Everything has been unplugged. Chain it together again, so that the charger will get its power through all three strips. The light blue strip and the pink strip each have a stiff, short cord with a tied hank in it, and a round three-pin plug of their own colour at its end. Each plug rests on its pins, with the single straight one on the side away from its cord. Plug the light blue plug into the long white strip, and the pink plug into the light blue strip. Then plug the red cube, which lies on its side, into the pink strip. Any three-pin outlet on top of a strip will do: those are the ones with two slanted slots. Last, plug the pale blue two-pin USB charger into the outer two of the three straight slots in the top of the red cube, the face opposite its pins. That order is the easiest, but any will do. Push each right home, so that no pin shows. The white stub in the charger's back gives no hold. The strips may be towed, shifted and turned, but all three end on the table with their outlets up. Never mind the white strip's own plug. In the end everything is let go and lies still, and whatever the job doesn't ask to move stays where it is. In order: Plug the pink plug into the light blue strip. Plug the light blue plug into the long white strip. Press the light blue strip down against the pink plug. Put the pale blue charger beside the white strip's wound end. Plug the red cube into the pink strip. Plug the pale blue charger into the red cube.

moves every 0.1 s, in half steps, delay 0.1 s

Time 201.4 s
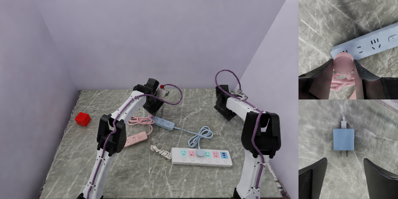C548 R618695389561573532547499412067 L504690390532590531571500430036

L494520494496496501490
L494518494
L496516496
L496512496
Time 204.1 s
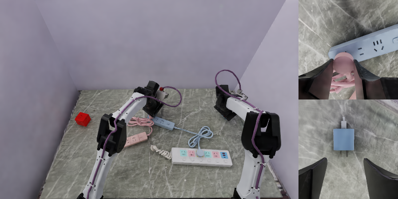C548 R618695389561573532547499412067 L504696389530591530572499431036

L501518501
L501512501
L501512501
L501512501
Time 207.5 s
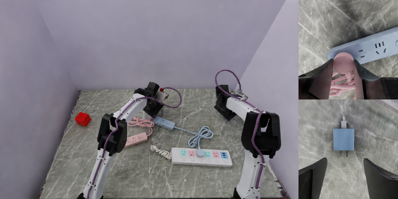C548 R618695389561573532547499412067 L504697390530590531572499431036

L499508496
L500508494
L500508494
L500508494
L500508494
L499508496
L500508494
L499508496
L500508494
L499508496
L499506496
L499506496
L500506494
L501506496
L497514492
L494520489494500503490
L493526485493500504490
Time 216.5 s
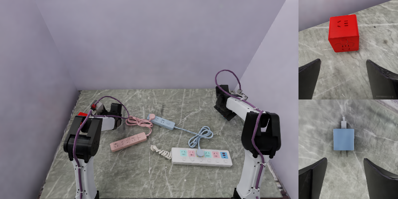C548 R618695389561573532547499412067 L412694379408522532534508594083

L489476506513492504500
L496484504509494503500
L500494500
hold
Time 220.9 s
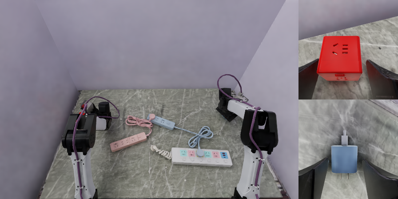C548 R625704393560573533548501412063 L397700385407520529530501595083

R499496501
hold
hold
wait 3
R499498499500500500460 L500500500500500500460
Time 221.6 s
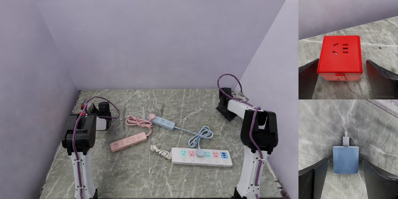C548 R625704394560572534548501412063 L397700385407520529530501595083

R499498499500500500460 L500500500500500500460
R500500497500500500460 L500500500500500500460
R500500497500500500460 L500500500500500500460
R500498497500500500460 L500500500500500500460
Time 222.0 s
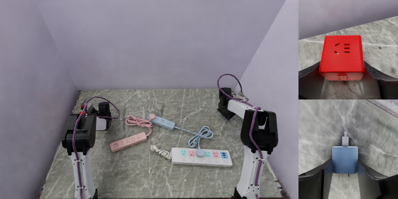C548 R625704394560572534548501412042 L397700385407520529530501595060

R499500499500500500460 L500500500500500500460
R497474497 L500476500497502497490
R494450494503496500490 L500454500494504494490
R489416494508482500490 L501428499484510482490
R483382495516468501490 L504406499476516473490
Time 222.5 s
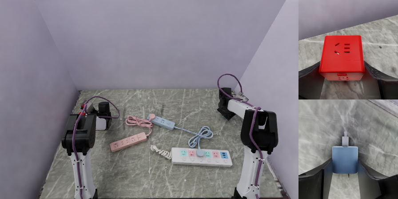C548 R625703393559573534549501413042 L397699384408524530532506594060

R463364489524456501490 L516390496473520465490
R445368491527448501490 L527384490476520462490
R429400489527448501490 L544410473473520462490
R418432492524448501490 L553436457470520462490
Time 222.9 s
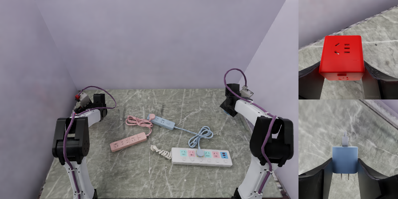C548 R620683390550569553565510425042 L399685384416542535543512589060

R422460497518456501490 L549458456473516468490
R409472498518456501490 L555466456474516469490
R407468498524456501490 L560460458477516469490
R416468494524462501490 L555454467486514472490
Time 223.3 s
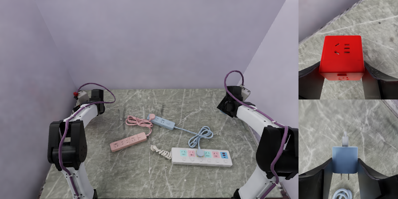C548 R608681386537567565579515440042 L405686377427561531552522582060

R412460495527460501490 L560448467488514472490
R411456500528458503490 L566448467488514472490
R418462501528462503490 L561452472490512473490
R411464497527460504490 L563452470487514473490
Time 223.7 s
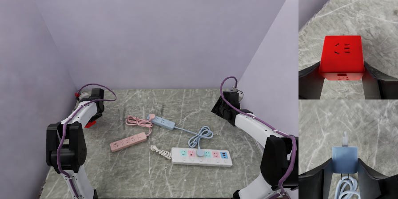C548 R595678383522561576589520458042 L414685371439575527562524575060

R407464495528458503490 L563456464486514472490
R415464495525462503490 L558454467488514475490
R409462493528460503490 L562452465487514473490
R407458493530458504490 L565452463484516470490
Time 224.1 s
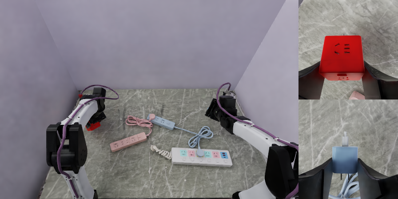C548 R585677381509556582594523473042 L420685366450584522569523569060

R415464492527462504490 L559452468487516473490
R409462490527460504490 L562456463484518473490
R405460488530458504490 L565460457480520472490
R414464488527462504490 L559458460483518475490
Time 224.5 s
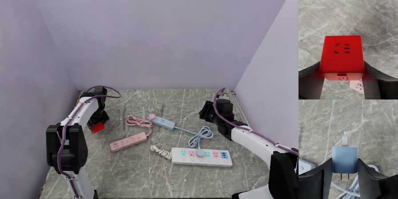C548 R574675378494550586596526492042 L427684361463591515576521562060

R408462485528458505490 L562460460481520473490
R405460485528458505490 L565464454478520471490
R414462485528462505490 L559466457480518472490
R406464481528458505490 L563470455477520472490
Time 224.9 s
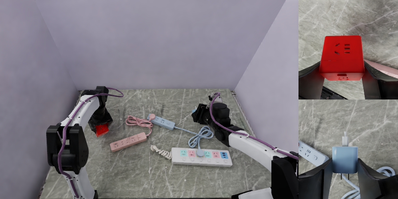C548 R561674375478544587596527511042 L435682357476597508582516555060

R404464481530458507490 L566474453474522469490
R414466483528462505490 L560478455476520473490
R406466478528458505490 L563484453473520471490
R404470478530456507490 L566488447470522471490
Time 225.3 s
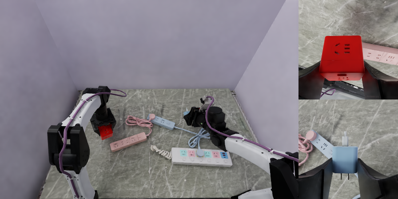C548 R550672372462537585592527529042 L442681352488599501588510547060

R414476480527460507490 L562486454474520472490
R406484476526458505490 L556502457473520471490
R404490473526458505490 L549514461473520471490
R413490474524460504490 L541518467476518473490
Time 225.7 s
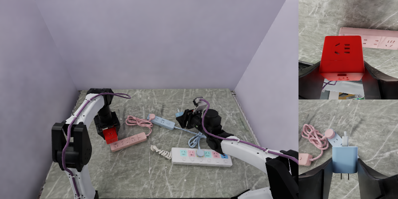C548 R538671369447528580585525547042 L449684348499600490592504538060

R409490470526458505490 L532510470480512480490
R408488471526458505490 L521498473486508486490
R415488473526460505490 L515490476489506492490
R409490467526458505490 L512490476490504493490
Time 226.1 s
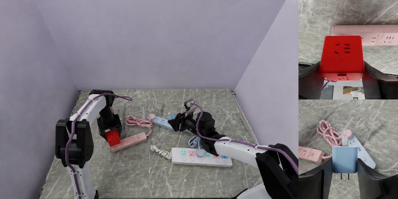C548 R526672365433523571575522563042 L451686347505599486594500534060

R406484467527456507490 L511490477490504496490
R413478471526460508490 L511490477490502496490
R406474470528458508490 L510490479491502497490
R402464474531456511490 L508492483493502499490
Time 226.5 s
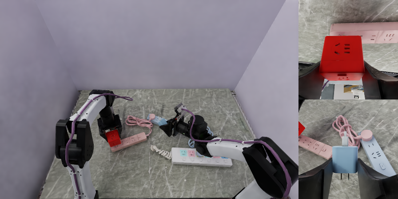C548 R515676361422520559562519576042 L452686345506598483594499533060

R411458477531460511490 L506494489
R406462473530458510490 L501496496
R412466470528460511490
R413470471527460510490 L497498503
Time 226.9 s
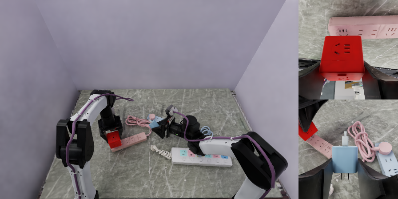C548 R502674358412514546548513587042 L453685344507598481595500533060

R437474475521468510490 L499498504
R449476478520472508490 L499498504
R455472481520476508490 L499498504
R450474482520478508490 L499498504
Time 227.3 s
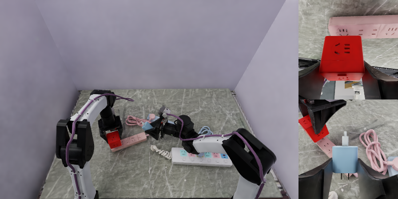C548 R495674355407510535536508593042 L453685344507598481595500533060

R453478479517478508490 L499498504
R460480481516480507490 L499498504
R466482483513482507490 L499498504
R467480485513484507490 L499498504
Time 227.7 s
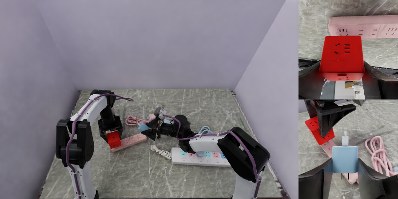C548 R490674354405508529530506595042 L453685344507598481595500533060

R466480486513484507490
R466484483513484507490
R472484486513486507490
R479484488511490506490
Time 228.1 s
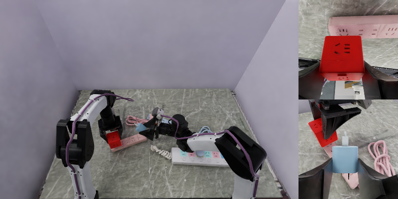C548 R488674353404508526526504596042 L453685344507598481595500533060

R484482490510492507490
R486480492510492507490
R486480492510492507490
R486482492509492506490
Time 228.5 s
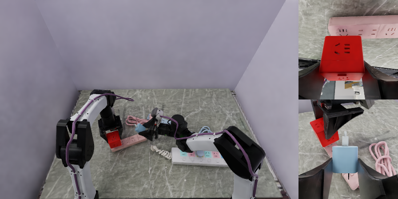C548 R487673353403506524525503597042 L453685344507598481595500533060

R487484493509494506490
R491490494506496503490
R496496499
hold
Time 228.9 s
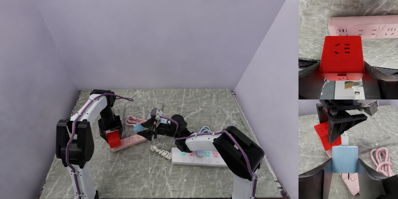C548 R486671352403504522522500598042 L453685344507598481595500533060

hold
R501504501
R501504501
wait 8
L500506500501498499490
L499512499501496499490
L499518499501494499490
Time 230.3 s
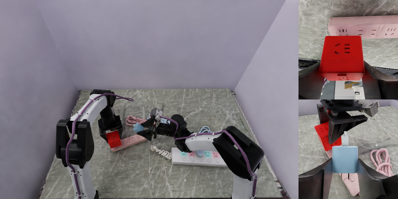C548 R485671352403504522522500598042 L453685345507598482595499533060

L499516493501494499490
L500514489499494499490
L498508487
L498504490
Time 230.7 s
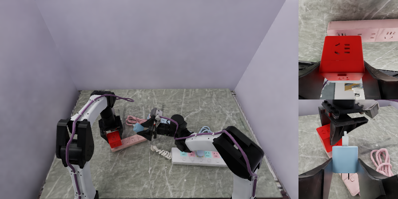C548 R485671352403504522522500598042 L453687345507598483595499533060

L498504490
L498502487
L498502490
L500498494
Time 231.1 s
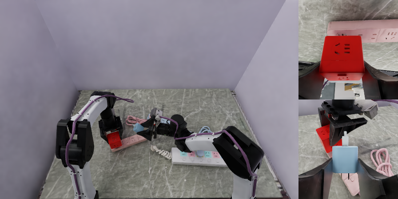C548 R485671352403504522522500598042 L453688344507598482594499533060

hold
hold
hold
hold
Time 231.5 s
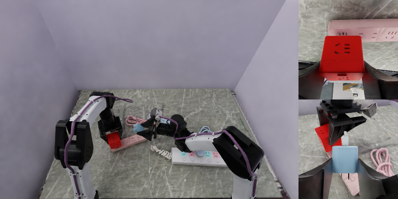C548 R485671352403504522522500598042 L453687344508598483594499535060

hold
hold
L497500500
L497500500499500501490
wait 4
L497502500
L499504499
L499506499497500503490
L499508499
L499510499494500503490
L499512499494500503490
L497514497493500501490
L497516497492500503490
L497520497492502503490
L497520497492502503490
L497522497492500503490
L497524497493500501490
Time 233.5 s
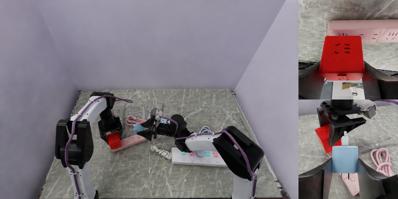C548 R485671352403504522522500598042 L453688344508598481594499535060

L499528499496500501490
L499532499
L497536500500500503490
L497536503504500501490
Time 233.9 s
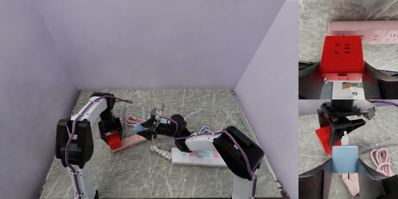C548 R485671352403504522522500598042 L452690343508598481594499535060

L499530504
L499520504
L499512507
L499510504
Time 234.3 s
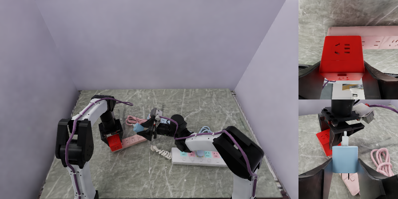C548 R485671352403504522522500598042 L452693343508598482594499535060

L499508504
L499508504
L499506504
L499504501
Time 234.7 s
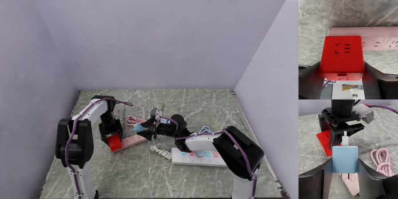C548 R485671352403504522522500598042 L452693343508598482594499535060

L499504501
hold
hold
hold
